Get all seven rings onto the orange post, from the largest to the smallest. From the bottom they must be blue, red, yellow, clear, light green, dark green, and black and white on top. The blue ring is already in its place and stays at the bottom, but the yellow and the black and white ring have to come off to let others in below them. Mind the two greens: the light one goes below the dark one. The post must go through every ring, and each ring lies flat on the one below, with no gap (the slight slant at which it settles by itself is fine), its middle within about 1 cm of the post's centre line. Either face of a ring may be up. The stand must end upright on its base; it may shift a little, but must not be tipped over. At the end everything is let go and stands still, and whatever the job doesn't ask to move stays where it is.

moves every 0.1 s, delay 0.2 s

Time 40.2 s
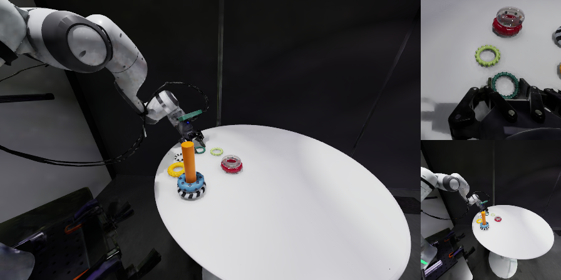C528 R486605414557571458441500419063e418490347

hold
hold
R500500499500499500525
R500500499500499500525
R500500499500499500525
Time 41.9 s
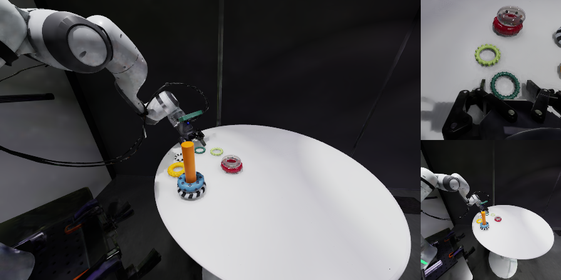C528 R486606414557571458442499419088e418490347

R495469504
R509464487
R524465469
R540478449
R552492438
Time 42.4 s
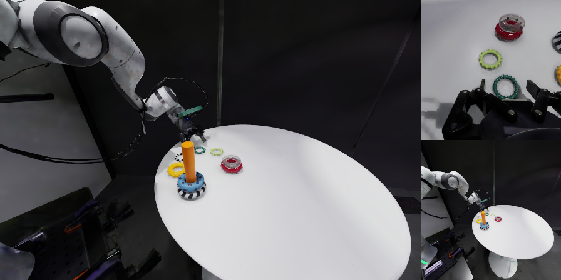C528 R487599414558570460442501418088e417486345

R551501440
R545505446
R531504461
R521501474
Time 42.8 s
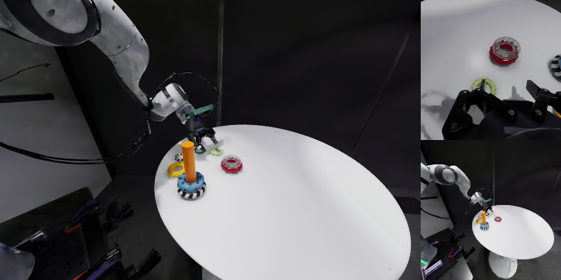C528 R503595397557570458441500419088e421479338

R509499488
R503498498
R500498502
R500498503
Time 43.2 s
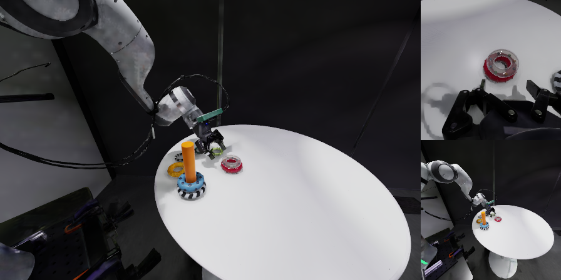C528 R510596388557571458441499420088e425476334

R500498503
R500499504
R500499503
R500500503
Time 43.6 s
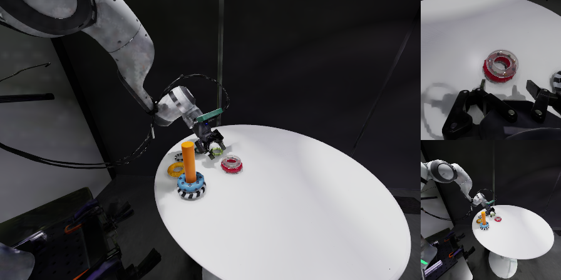C528 R510596388557571458441499419088e425476334

hold
hold
hold
hold
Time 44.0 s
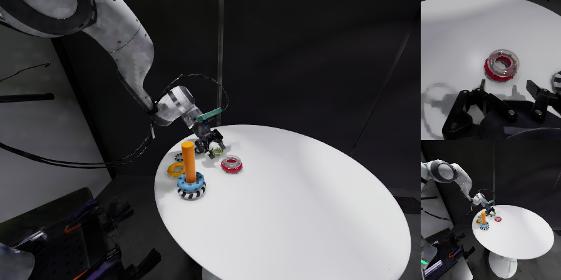C528 R510596389558570459442500418088e425476334

hold
R510504493
R519507486
R525510482
R527512480
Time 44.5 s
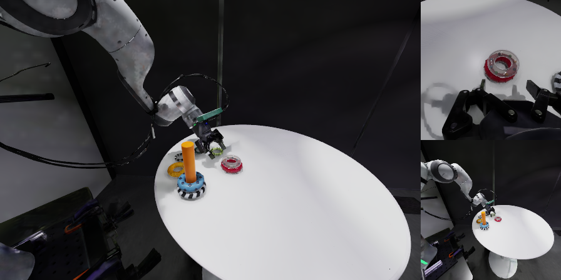C528 R511596388558570458442500419088e425476333

R524513483
R520512486
R517510490
R515509493
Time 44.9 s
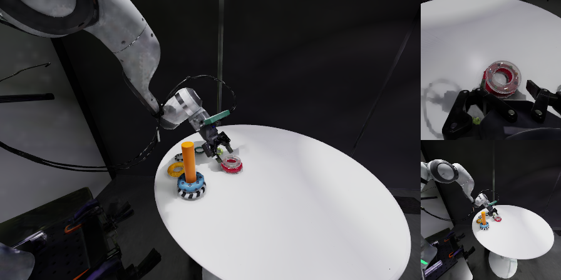C528 R518597382557571458441500419088e428476331

R511508496
R507507499
R505507501
R504507502
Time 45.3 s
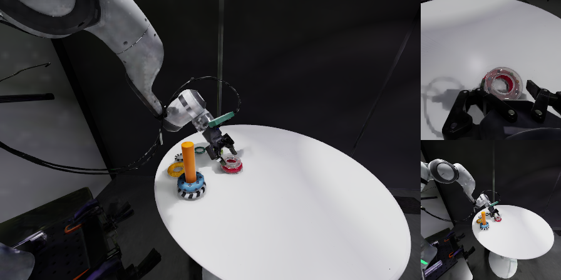C528 R521597379557571458441500419088e430477330

R503507502
R503507502
R503506502
R503504502
